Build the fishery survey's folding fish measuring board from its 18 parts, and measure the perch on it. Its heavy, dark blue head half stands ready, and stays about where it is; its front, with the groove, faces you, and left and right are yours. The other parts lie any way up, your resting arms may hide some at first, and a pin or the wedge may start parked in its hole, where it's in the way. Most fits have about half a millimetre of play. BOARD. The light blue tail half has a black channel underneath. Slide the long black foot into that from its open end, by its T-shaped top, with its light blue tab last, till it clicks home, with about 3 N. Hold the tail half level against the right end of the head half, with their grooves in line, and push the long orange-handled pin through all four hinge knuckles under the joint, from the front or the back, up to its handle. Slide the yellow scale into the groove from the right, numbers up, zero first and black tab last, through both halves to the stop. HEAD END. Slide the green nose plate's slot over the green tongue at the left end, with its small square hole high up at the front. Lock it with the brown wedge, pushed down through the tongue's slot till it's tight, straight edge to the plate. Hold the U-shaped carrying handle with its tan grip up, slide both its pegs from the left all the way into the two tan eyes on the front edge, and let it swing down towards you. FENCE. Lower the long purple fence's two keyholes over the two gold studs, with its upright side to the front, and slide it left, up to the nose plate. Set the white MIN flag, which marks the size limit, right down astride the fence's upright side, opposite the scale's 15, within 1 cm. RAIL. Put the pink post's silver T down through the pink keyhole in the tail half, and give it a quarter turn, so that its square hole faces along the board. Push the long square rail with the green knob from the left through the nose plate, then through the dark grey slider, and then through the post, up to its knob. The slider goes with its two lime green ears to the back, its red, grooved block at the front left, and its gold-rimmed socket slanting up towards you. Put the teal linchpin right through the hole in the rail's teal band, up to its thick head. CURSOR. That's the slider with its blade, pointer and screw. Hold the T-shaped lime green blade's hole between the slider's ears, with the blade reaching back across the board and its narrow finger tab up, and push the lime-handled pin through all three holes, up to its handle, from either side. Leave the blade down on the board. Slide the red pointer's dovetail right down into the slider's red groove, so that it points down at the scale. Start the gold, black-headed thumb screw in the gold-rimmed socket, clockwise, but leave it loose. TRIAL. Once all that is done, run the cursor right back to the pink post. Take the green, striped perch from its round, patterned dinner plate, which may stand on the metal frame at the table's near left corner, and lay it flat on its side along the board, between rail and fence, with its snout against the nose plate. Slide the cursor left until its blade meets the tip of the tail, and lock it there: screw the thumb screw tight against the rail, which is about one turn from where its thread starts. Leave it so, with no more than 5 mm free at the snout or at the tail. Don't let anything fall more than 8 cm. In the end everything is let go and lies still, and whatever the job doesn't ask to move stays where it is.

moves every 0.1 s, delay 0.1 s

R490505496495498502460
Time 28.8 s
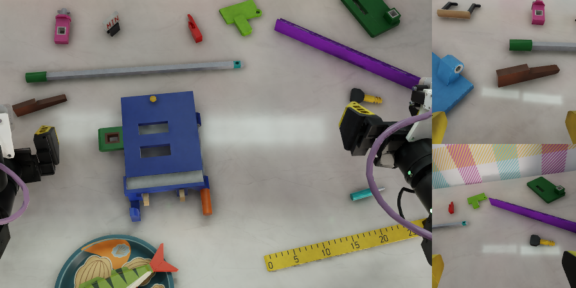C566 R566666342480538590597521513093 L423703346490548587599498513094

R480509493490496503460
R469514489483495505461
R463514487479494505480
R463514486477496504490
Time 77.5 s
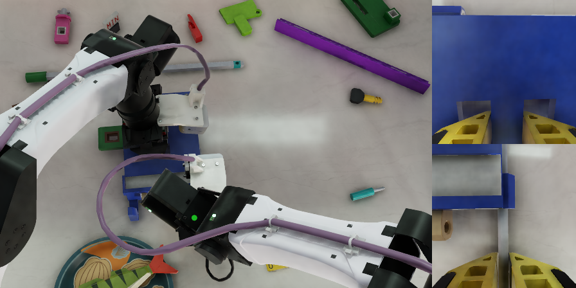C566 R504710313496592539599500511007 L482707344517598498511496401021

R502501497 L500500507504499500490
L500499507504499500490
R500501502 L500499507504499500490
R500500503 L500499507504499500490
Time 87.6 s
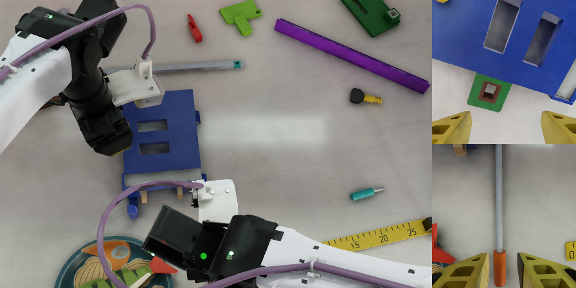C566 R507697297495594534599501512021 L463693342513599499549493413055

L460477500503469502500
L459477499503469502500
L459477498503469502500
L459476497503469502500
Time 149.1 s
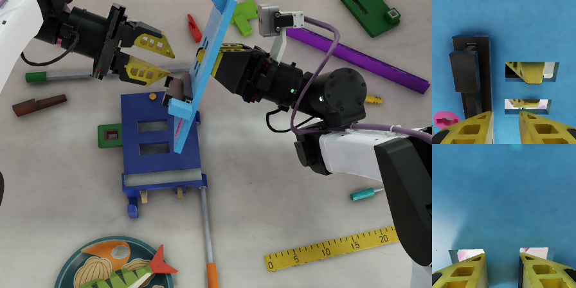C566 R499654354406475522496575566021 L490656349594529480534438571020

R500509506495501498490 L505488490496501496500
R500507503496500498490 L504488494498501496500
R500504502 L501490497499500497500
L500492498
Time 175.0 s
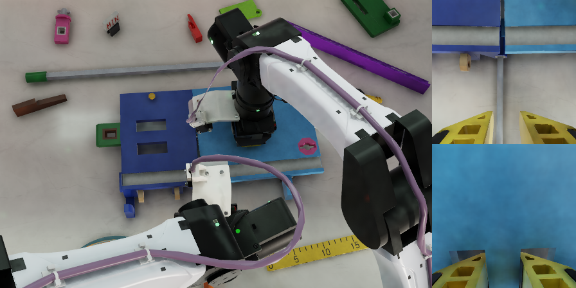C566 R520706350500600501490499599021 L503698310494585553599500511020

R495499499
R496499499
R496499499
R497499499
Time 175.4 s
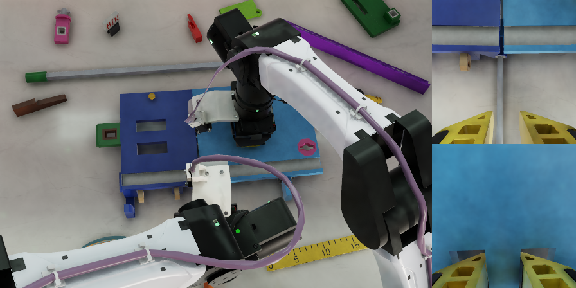C566 R520706350500600501491499600021 L503698310494585553599500511020

R497499499
R497500499
R497499499
R497499499
R497500499
R497500499
R497499499
R497500499
R497499499
R499500500
R501500501500500502490
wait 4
R499500499
R496500497500501503490
R494500495
R494500495
R495500495
R495500495
R495500495
R495500495
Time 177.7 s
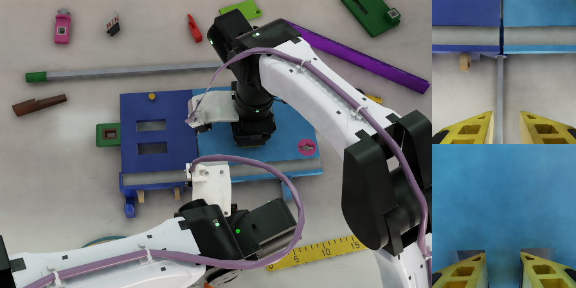C566 R520706350500600501491499600021 L503698310494585553599500511020

R495500495
R495500495
R495500495
R495500495
R495500495
R495500495
R495500495
R495500495
R495500495
R493500494499502502490
R492500494499502503490
R492500494499502503490
R492500494499502503490
R492500494499502503490
R492500494499502503490
R493500494499502502490
R493500494499502502490
R493500494499502502490
R494500495
R494500495
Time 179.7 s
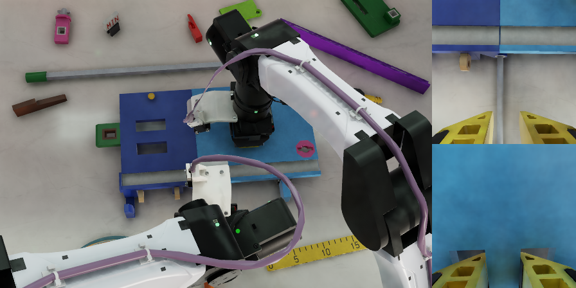C566 R519706349499600501492499600021 L503698310494585553599500511020

R495500495
R495500495
R495500495
R495500495
R495500495
R495500495
R495500495
R495500495
R495500495 L499506502498501500500
R495500495 L497513504495501500500
R495500495 L495520505492502500500
R495500495 L495525505491503500500
R495500495 L496522501492503500500
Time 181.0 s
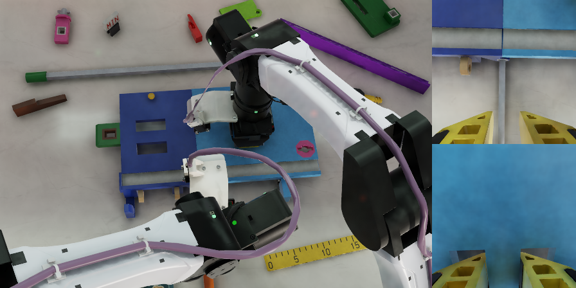C566 R519706349499600501492499600021 L502700312494586550599499512020

R495500495 L499522500494504500500
R495500495 L500520501496504500500
R495500495 L500520502497503501500
R495500495 L499517502498502501500
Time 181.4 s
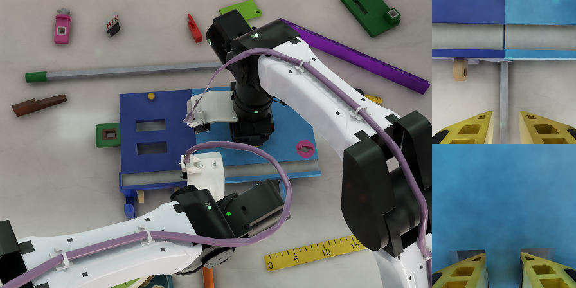C566 R519706349499600501492499600021 L502704313495589546599499511020

R495500496 L499516501
R495500495 L499515501
R495500495 L498516502
R495500495 L497517503498502501500
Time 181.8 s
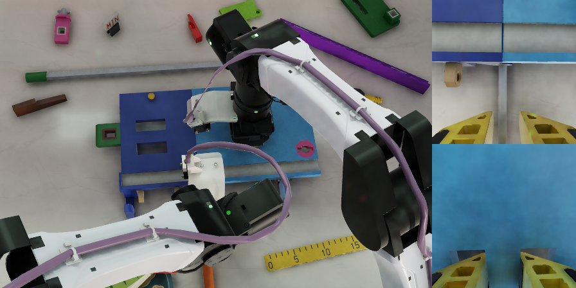C566 R519706349499600501492499600021 L502707314496589546599499511020

R495500495 L497515501498502501500
R495500495 L498512500498502501500
R495500495 L498509498498503501500
R495500495 L498508498498502501500
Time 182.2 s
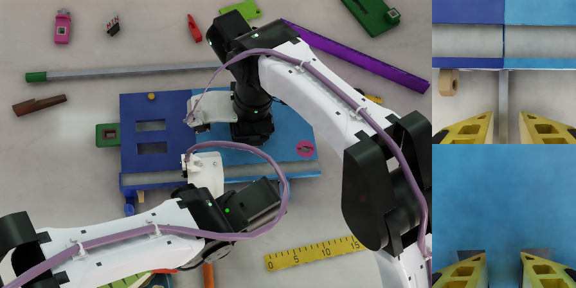C566 R519706349499600501492499600021 L502709315495589546599499511020

R495500495 L498508498498502501500
R495500495 L498508497
R495500495 L497508498
R495500495 L498505498
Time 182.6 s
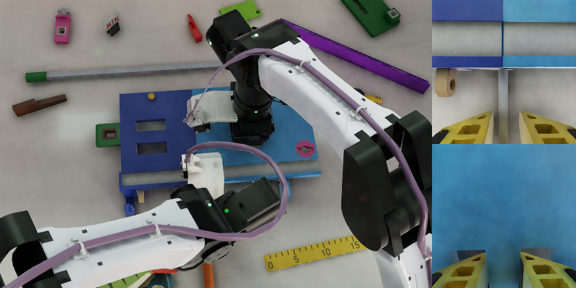C566 R519706349499600501492499600021 L501710315496589545599500510020

R495500495 L499502499
R495500495
R495500495
R495500495
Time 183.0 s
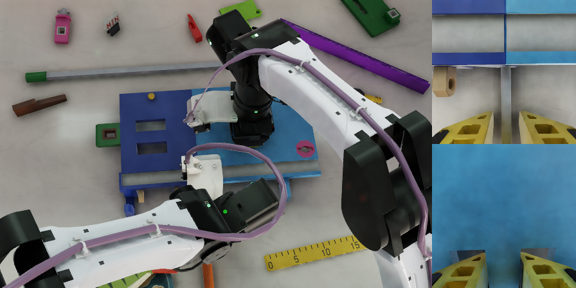C566 R519706349499600501492499600021 L501711315496589545600500509020

R495500495
R495500495
R495500495 L500500500500500500495
R495500495 L500500500500500500495
R495500495 L500500500500500500494
R495500495 L500499500500500500494
R495500495 L500500500500500500495
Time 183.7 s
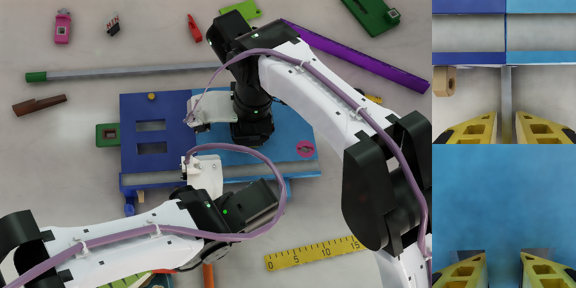C566 R519706349499600501492499600021 L501711315496589545600500509013

R495500495 L500500500500500500495
R495500495 L500500500500500500495
R495500495 L500500500500500500495
R495500495 L500500500500500500495
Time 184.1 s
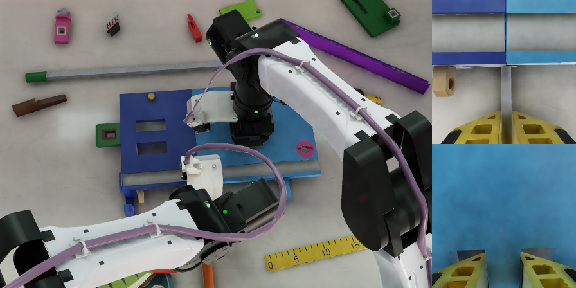C566 R519706349499600501492499600021 L501711315496589545600500509007

R495500495 L500500500500500500495
R495500495 L500500500500500500507
R495500495
R495500495
R495500495
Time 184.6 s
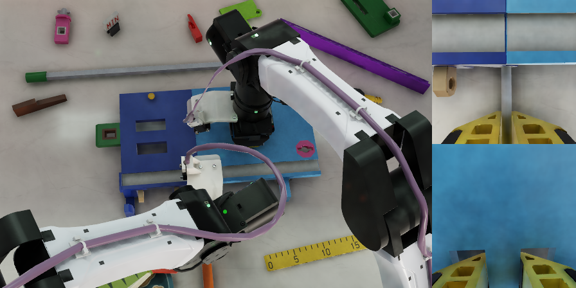C566 R519706349499600501492499600021 L501711315496589545600500509007

R495500495
R495500495
R495500495
R495500495
R495500495
R495500495
R495500495
R495500495
R495500495
R495500495
R495500495 L500499501500500498500
R495500495 L500499502500500496500
R495500495 L500499505500500496500
R495500495 L500499507500500496500
R495500495 L500499509500499497500
R495500495 L500499512500499497500
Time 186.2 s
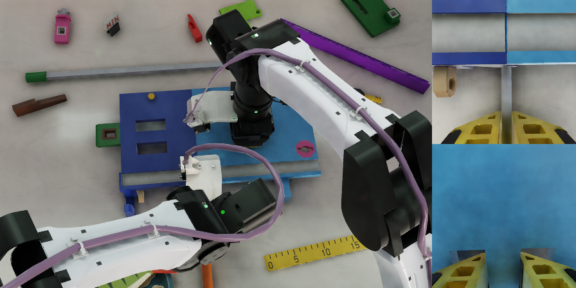C566 R519706349499600501492499600021 L501711315497589545600499509007

R495500495 L500499512500499497500
R495500495 L500499511500499497500
R495500495 L500499511501499497500
R495500495 L500499511
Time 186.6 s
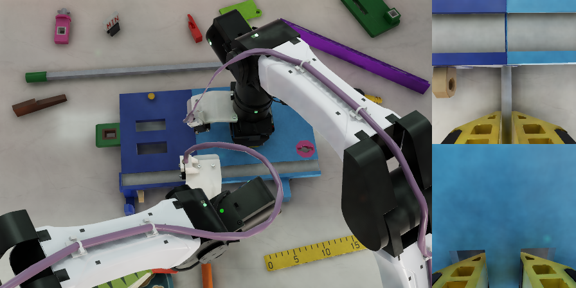C566 R519706349499600501492499600021 L501711314497590544600499509007

R495500495 L500499512
R495500495 L500499512501499498500
R495500495 L500498512501499498500
R495500495 L500498512502499498500
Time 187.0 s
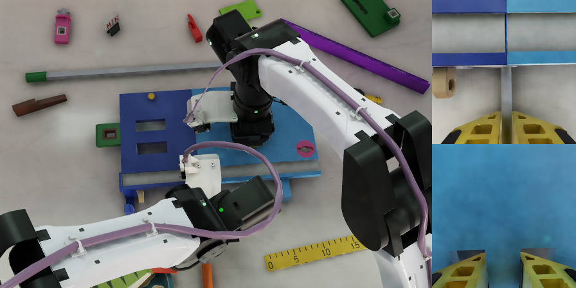C566 R519706349499600501492499600021 L501711314498590543600499508007

R495500495 L500498512502498498500
R495500495 L500498512502498498500
R495500495 L500498512502498498500
R495500495 L500498512502498498500
R495500495 L500498511502499498500
R495500495 L501499507
R495500495 L502499502501499498500
R495500495 L503499499
R495500495 L503499496
R495500495 L503498498502499498500
R495500495 L503497501504498498500
R495500495 L500498504504498498500
R495500495 L499499506504499498500
R495500495 L498498506504500498500
R495500495 L498497506503500498500
